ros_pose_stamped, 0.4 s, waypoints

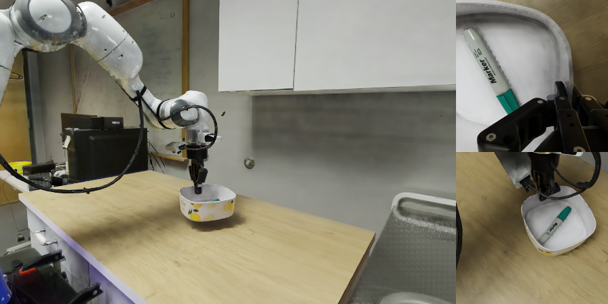R 589 -95 85, -4 -7 -100, 40 91 -8, 5. Camera -37 -728 361, 77 62 -15, 63 -78 3
pose: {position: {x: 0.5886, y: -0.0951, z: 0.0850}, orientation: {x: -0.206, y: -0.978, z: 0.039, w: 0.012}}
gripper: {position: 0.0046}

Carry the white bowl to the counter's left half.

pose: {position: {x: 0.5686, y: 0.0610, z: 0.0983}, orientation: {x: -0.086, y: -0.995, z: 0.041, w: 0.005}}
gripper: {position: 0.0000}
